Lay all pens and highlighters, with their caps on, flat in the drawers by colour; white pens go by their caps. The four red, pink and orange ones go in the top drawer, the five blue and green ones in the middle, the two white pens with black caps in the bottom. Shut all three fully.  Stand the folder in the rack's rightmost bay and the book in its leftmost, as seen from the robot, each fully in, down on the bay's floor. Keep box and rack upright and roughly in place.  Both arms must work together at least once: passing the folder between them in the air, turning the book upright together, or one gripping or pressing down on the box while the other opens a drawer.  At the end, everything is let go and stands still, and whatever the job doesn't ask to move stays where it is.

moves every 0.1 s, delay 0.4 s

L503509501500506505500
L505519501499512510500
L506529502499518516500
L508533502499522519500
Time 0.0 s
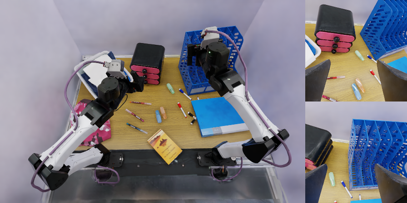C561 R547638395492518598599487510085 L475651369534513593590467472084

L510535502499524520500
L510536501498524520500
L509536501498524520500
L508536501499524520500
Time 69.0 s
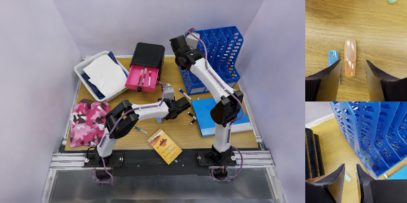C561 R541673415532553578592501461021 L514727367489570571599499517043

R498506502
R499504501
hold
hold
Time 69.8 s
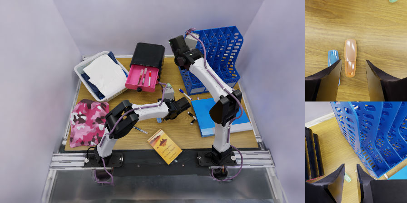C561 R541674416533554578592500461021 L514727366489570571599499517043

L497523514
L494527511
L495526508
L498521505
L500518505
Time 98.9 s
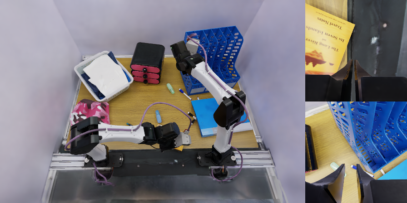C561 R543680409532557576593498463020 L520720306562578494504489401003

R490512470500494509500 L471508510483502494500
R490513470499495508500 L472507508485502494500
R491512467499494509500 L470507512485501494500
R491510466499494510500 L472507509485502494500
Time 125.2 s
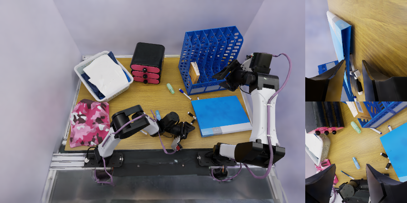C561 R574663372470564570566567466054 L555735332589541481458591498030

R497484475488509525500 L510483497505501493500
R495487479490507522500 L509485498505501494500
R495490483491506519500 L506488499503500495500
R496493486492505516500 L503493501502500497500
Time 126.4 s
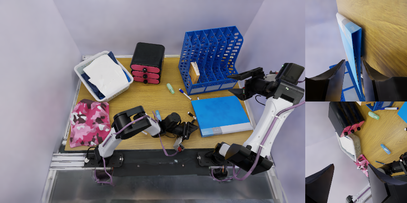C561 R580651359466558574525581448060 L558730332592536482465593505030

R494500498495500508500
R495500498495499508500
R495500498495499507500
R495501498495499507500
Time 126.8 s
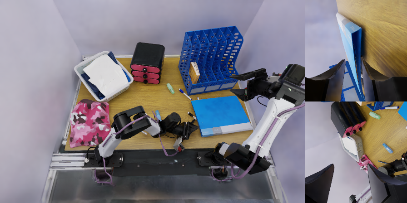C561 R582650358467558575521582446060 L558730332592536482465593505030

R496501499495500506500
R498503501496500505500
R499503501497500503500
hold
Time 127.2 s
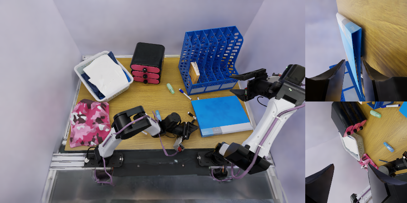C561 R581649357466557574520582446060 L558730332592536482465593505030

hold
hold
hold
R490501490499502501500 L503499500
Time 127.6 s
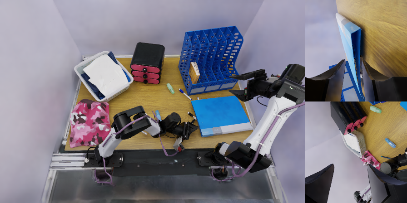C561 R580650357463559572516580443060 L558731332592536482464593505030

R480503479498504502500 L506500500500500501500
R476504475497505502500 L508500500
R471505469498505500500 L509501500
R472507469497506499500 L509503499
R475511472496507500500 L508506498
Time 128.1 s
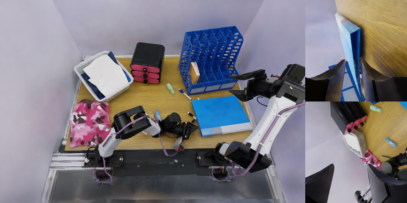C561 R580650356463559572514580442060 L558731332592536482464593505030

R477511474496507499500 L511509498
R480510477497508499500 L513513498499499503500
R486509484498508498500 L517518498499499503500
R492507490500509498500 L518522498498499504500
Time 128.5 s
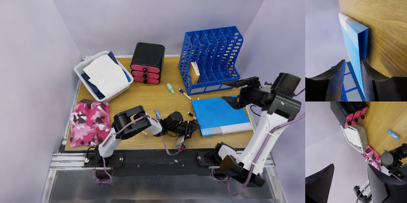C561 R567649345463557573513581443060 L561728333592535482466594506030

R499504498501511497500 L519522498498499504500
R503504504501511497500 L519520498498499503500
R505503507502511497500 L510521498498498503480
R506502508503512498500 L500525499498498503480
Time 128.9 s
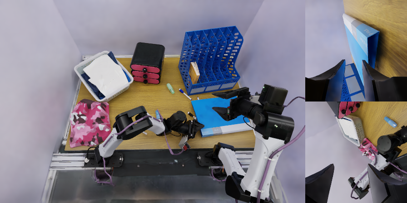C561 R558650335461558571514581442060 L566726332592534482467594507030

R506501508504511498500 L495525499497498504476
R505500508504510499500 L495522499497498503489
R502499507504507499500 L495519500497498503500
R496499504504502499500 L495519500497498503500
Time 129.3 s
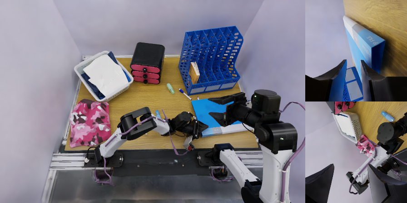C561 R554651330461559570515579441060 L571728332592534482467594508018

R498498506505502499500 L495519500498498503500
R503498510505505499500 L495519500498498503500
R507498514505508499500 L495517499498499503500
R507498513505508499500 L496512499498499502500
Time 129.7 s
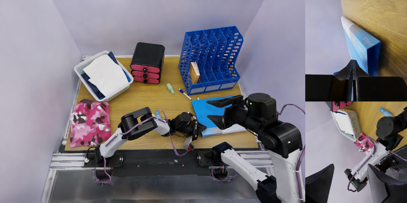C561 R551651327459560568516579441060 L571729332592534482466594508000

R506498512505507499500 L496497499492500498500
R505498512505506499500 L497486500486500495500
R504498510504504499500 L497475502480500491500
R502497507504503499500 L499464502476501488500
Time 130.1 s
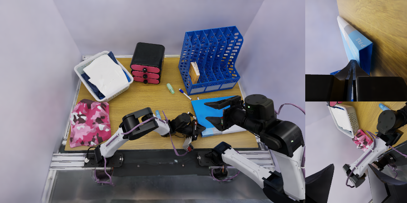C561 R550651326457560567518579441060 L571732332592535482465594507000

R501498504 L498456507475500485500
L498452511475500484500
L497449512475500484500
L497447513476500484500
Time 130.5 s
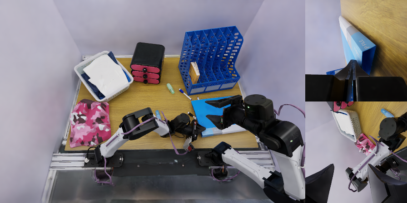C561 R551651329461558572515581443060 L571730331594528480469595492000

L496445515476499485500
L496443518476498485500
L496440520475497484500
L496434522475497483500
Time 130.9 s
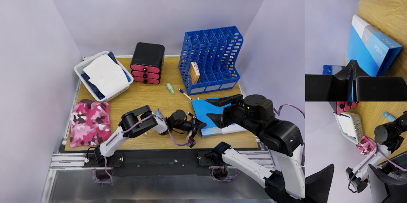C561 R551651329462557573515582444060 L571721335597513478481594471000

L495429523477496482500
L494423525478495481500
L496430520486496484500
L485430513494496486500
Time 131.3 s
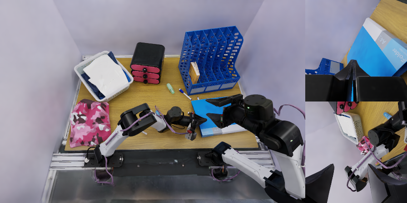C561 R551651329462557573515582444060 L569713339598499481491584447000

L474432507500496488500
L466437503503496490500
L458445501503495493500
L457453500503496495500
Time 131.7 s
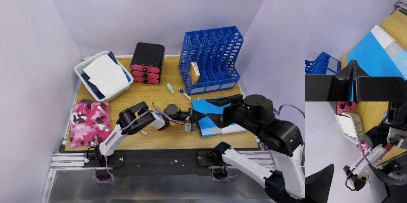C561 R551651329462557573515582444060 L568705343598487486500571429000

L459462499502496497500
L459462498502496497500
L458464496501497498500
L462469496501498498500
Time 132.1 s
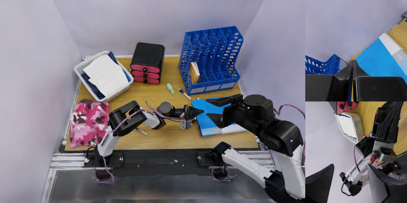C561 R551651329462557573515582444060 L559692342598481489505570429000

L461471496500498499500
L460475496500498501500
L465483495
L464480494499498502500
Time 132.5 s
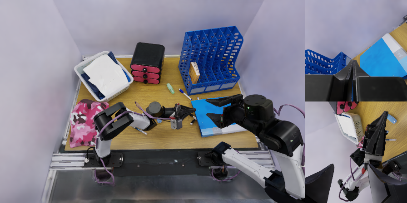C561 R551651329462557573515582444060 L545682340597479492510570430000

L463481493
L469490495498499503500
L466487495498499503500
L465487494497499503500
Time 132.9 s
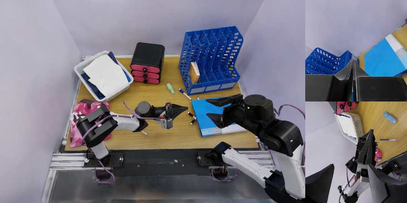C561 R552651329462557573515582444060 L535675339597477494513571430000

L471494495497499504500
L469489493498499503500
L470491494497500504500
L473498496496499505500
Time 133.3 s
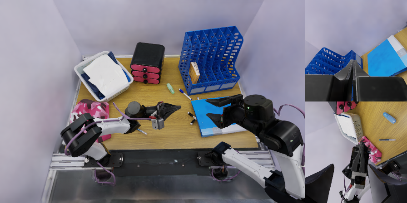C561 R552651329462557573515581444060 L526670337597477496514570430000

L475494496498499503500
L480497496498499503500
L481500498498499503500
L483499499498499503500
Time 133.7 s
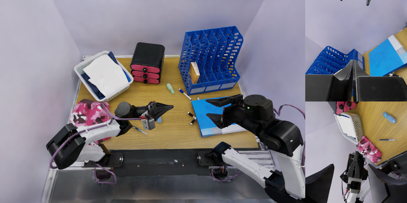C561 R552651329462557573515581444060 L516664335597476497515570430000

L488501499498499503500
L491502499498499503500
L491503500498499503500
L490502501498499502500
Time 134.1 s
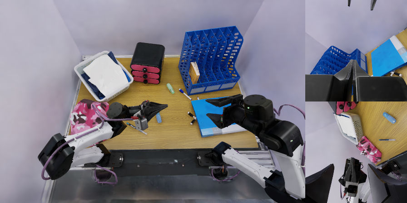C561 R552651329462557573515581444060 L510660333597475498517571431000

L489501501
L490501500499499502500
L490501499
L492503500
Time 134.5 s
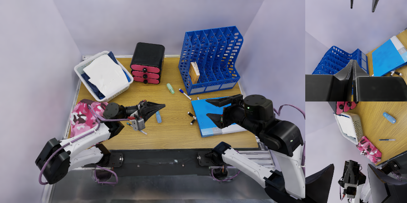C561 R552651329462557573515581444060 L508658333597475499518571432000

L494505500498499502500
L497507501498499503500
L498508502498499503500
L498506502498499502500
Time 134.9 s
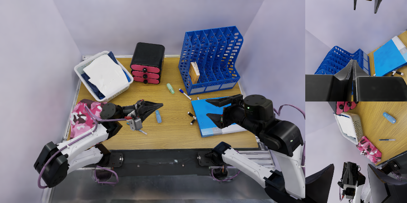C561 R552651329462557573515581444060 L505656333596474499519571432000

L497505501
L497504501
L498503501
L499502501
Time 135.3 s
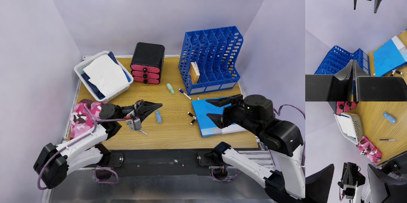C561 R552651329462557573515581444060 L505656332597474499518571432000

L500502501
hold
hold
hold
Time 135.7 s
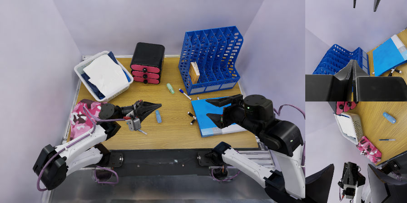C561 R552651329462557573515581444060 L504657332597475500518570431000

L510512500506501503514
L519524500511502505507
L523528500513502506506
L526530497516503506500
L525525495520503504500
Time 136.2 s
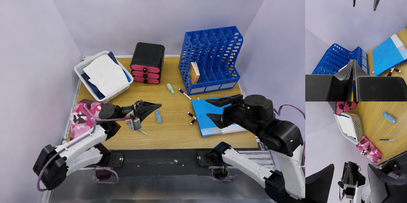C561 R552651329462557573515581444060 L504657333597476500518570431000

L527522495522503503505
L528527497523503504507
L529526498525503504506
L528522499525502503500
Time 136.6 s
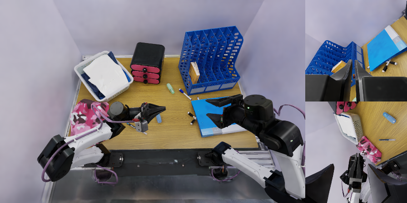C561 R552651329462557573515581444060 L510669334599485497509575434004

L529520500526502502500
L530517501526503501500
L532514503526503501500
L534511503526503501508
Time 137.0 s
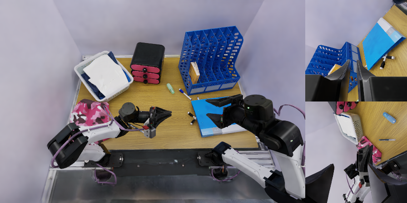C561 R552651329462557573515581444060 L518683333599496491498584445011

L536509503525504500508
L536513503524504502506
L528507503518503501500
L529509502518503501500
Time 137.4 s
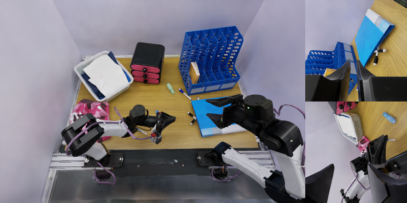C561 R552651329462557573515581444060 L525697333599508487487590458012

L531511502518503502500
L536519501519504503500
L529513501515503503500
L529514501515504503508
